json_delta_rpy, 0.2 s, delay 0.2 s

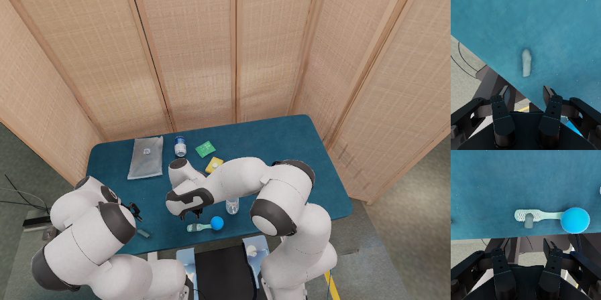R 278 130 137, -28 0 -96, -1 -100 0, 52. L 273 386 117, -23 -34 -91, 83 -55 0, 53. Camera -155 -14 1262, 57 -4 -82, -10 -99 -2

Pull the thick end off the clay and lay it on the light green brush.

{"right": {"position": {"x": -0.2, "y": -0.4, "z": 0.3}}, "left": {"position": {"x": 0.4, "y": -0.2, "z": 0.1}}}
